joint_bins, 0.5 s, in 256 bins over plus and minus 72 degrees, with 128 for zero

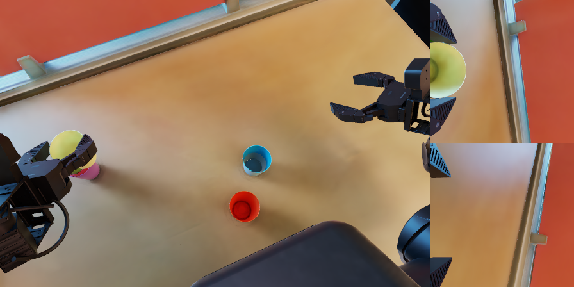R joints 28 -22 -49 -134 -10 51 61, 375 -442 139, 75 32 -58, 40 -92 1, 108. L joints -13 51 9 -133 113 69 61, 470 235 227, 75 -16 -65, -21 -98 0, 78. Camera 151 22 766, 33 -14 -93, -40 -92 0

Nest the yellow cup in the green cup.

128 128 128 128 128 128 128 255 130 132 133 136 115 130 109 86
